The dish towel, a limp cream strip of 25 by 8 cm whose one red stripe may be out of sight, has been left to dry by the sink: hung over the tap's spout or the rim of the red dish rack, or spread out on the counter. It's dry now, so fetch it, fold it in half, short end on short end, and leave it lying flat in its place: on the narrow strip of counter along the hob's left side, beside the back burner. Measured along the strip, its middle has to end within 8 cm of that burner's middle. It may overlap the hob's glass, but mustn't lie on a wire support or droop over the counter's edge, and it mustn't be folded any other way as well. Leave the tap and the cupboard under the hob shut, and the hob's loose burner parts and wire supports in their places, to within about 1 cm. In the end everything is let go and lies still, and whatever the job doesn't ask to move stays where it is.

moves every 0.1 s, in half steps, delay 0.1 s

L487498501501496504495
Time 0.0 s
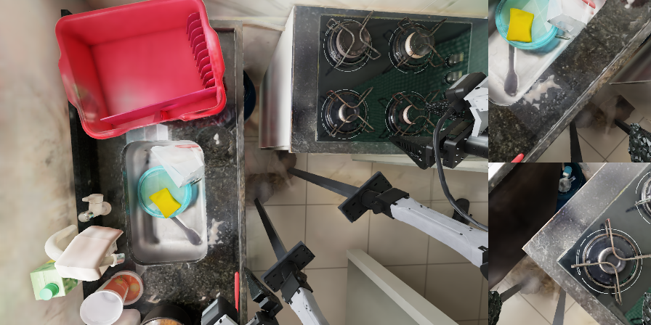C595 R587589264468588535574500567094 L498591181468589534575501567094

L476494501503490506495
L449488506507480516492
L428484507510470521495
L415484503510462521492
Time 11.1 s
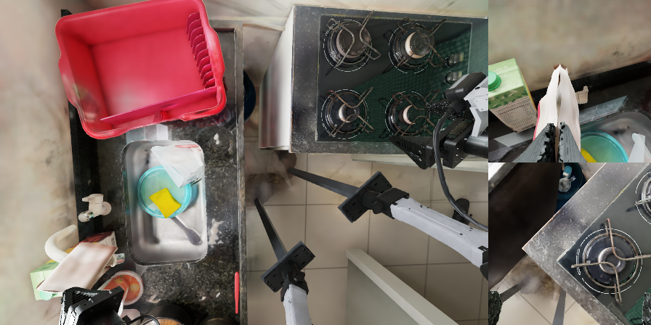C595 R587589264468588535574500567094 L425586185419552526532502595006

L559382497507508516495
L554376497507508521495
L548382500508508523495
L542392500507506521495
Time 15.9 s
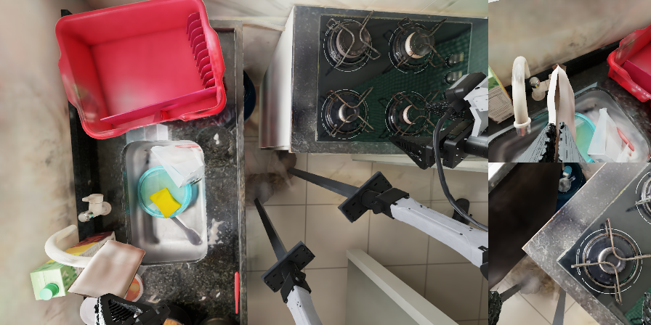C595 R587589264468588535574500567094 L450573193425550543550502586006

R496508504496508499493 L581540549499528496496
R496510507496510499500 L581542547499528496496
R496510507496510499500 L564534535499524496496
R492512508494512500494 L565532534500524497496
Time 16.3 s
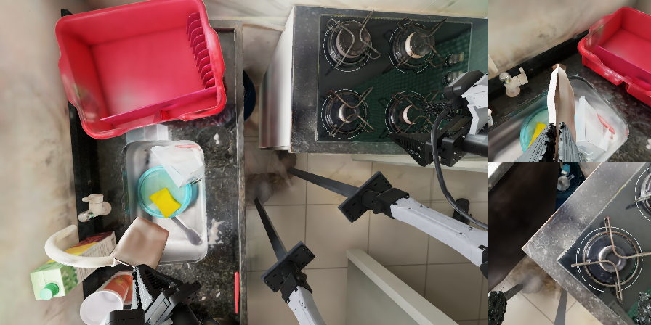C595 R587590264470589534576501565088 L461578202432552552562502579006

R487518510492516500494 L569534538500524497496
R484522513490520499500 L579542545499528496496
R489518511493518499500 L565534534499524496496
R489520514493520499495 L564536532499524496496
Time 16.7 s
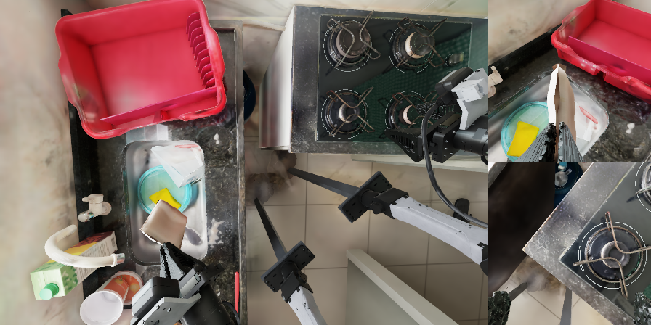C595 R586592266473591532580503560083 L471582209439552560571502571006

R487522516490524499495 L568538537497524497496
R484528518487528499500 L581542544497528497496
R486522517490524499500 L565534534499522496496
R484518516492524500494 L564536530499522496496
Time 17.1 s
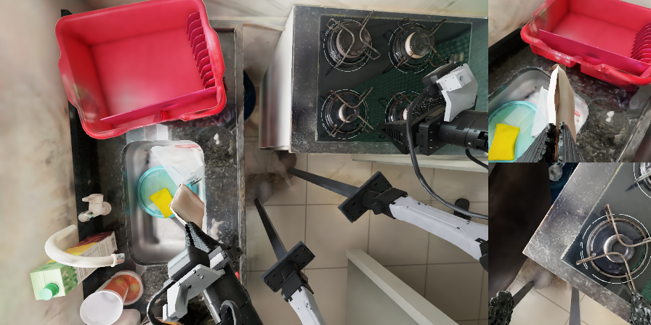C595 R584597268479593529587504550079 L482587218449554567580502560006

R483518517492526500494 L566538532500522497496
R480520520492530500500 L578544538499526496496
R484512518494524500500 L564538527499522496496
R484508518494526500494 L562538525497522497496
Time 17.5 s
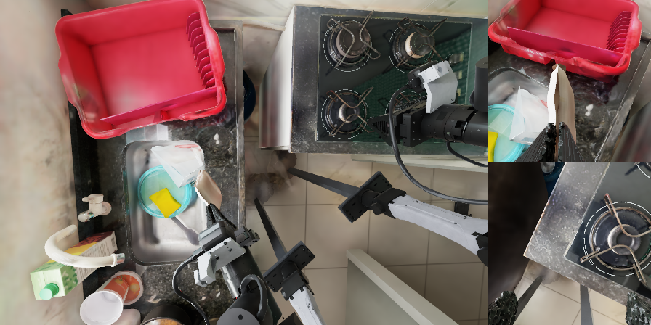C595 R583601270483595525591505540073 L490591224456554572586502552006

R482508521494528500494 L566540530497524497496
R479514521493530499500 L578546535497526497496
R486512514494524500500 L558540521497520497496
R487512513493526499495 L558542518497520497496
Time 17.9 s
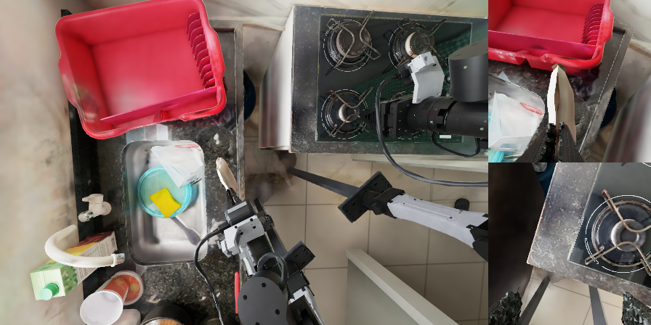C595 R581604273487597523596506528068 L500595231464554576591502541006

R484512516493528499495 L562544523497520497496
R482518518490530499500 L574552528496524496496
R480522520489532497494 L576558531496526496496
R480520520489534497494 L575562530496526496496
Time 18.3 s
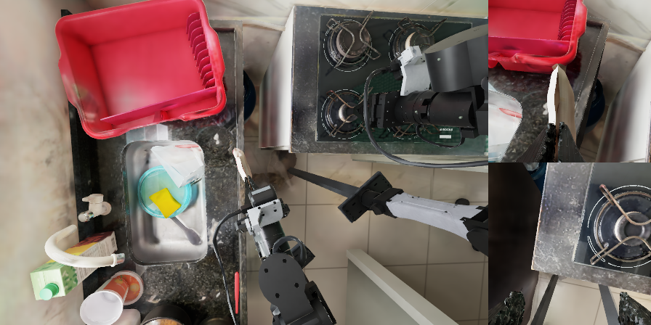C595 R579608276491598519599506515063 L509599236472554580595502531006

R480518520490534499500 L571568528493524496496
R480520520490534499495 L572574530490524496496
R479522518490534499495 L572576530490526496496
R479522518490534499500 L569574527490524496496
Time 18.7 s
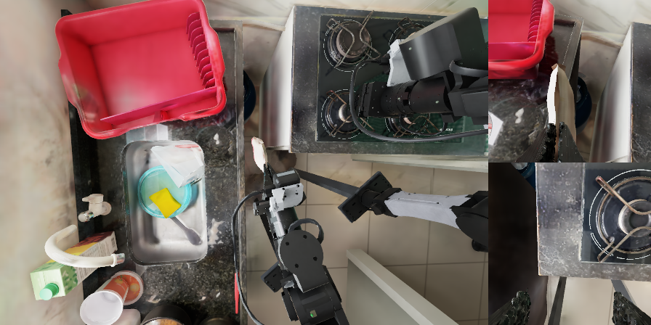C595 R576613279496599512600504497055 L522605244484553583598503518006

R479522518489532497500 L571574525490524496496
R477520517489532497500 L574574528490526496496
R477520517490530499500 L571574525490526496496
R479518513492528500500 L572574524490526496496
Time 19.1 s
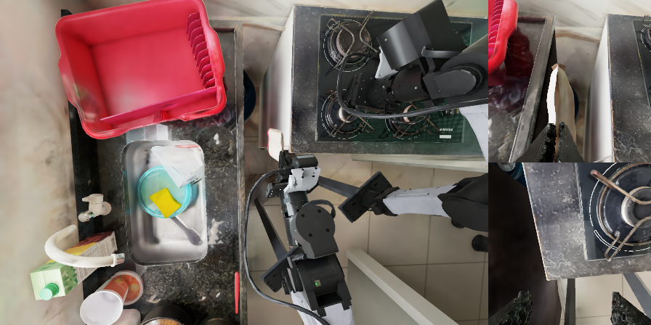C595 R574617282500600506599501483055 L531611250493554584600503507006

R480514511493526501500 L574574523490526496496
R482512510493522501500 L572572521490526496496
R483508506493518501500 L572574521489526497496
R484508504494514503500 L574574523490526499496
